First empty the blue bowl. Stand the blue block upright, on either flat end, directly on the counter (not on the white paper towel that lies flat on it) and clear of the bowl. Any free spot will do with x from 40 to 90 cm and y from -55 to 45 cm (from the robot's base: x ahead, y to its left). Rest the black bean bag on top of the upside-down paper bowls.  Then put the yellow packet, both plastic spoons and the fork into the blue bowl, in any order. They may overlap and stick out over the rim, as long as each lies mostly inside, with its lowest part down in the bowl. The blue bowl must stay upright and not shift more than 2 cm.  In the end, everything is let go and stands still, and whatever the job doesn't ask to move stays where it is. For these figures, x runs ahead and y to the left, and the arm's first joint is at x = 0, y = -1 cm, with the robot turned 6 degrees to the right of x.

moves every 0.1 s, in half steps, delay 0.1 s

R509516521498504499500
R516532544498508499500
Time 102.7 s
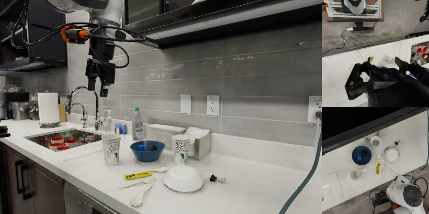C505 R446502392482598512432479571089e385438291

R525548565495514497500
R529558579492520498500
R530560584490524497500
R535556584490526497500
R537550585491526495500
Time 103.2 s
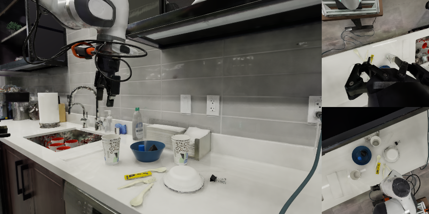C505 R448511403484598510439482577089e389436299

R542548584491526495500
R542546584491528492500
R544548585491528492500
R544548585491528492467
R544548585492526493467
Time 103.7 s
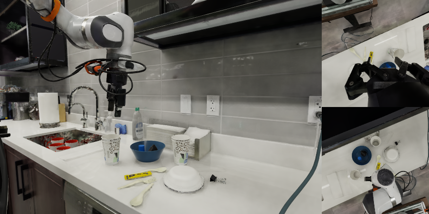C505 R453522417488599508451487586088e398435312

R546548586492526493469
R546550586492528493479
R545550587492528493488
R544550589492528493500
R543550591494528494500
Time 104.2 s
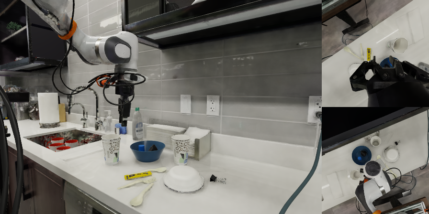C505 R459533430492600505465493593055e407438325

R542550593494528494500
R539550593495526493500
R538552595495526493500
R536552594495526493500
R538552595495528493500
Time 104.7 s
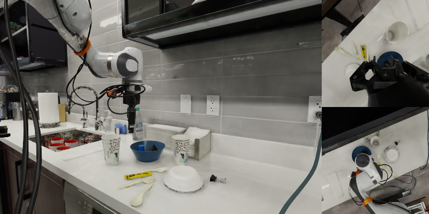C505 R464543443496600502479497598055e417444338

R530536572497520494500
R531532566498516495500
R532528562498512495500
R532526557498510495500
R526518547498508495500
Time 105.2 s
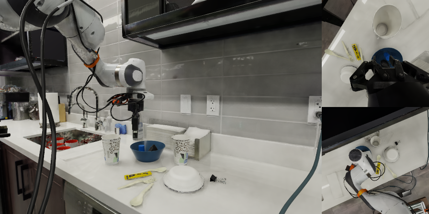C505 R468552454498600500489499599055e423451349

R523518541500506496500
R521514535
R521512532
R520512530
R518510529
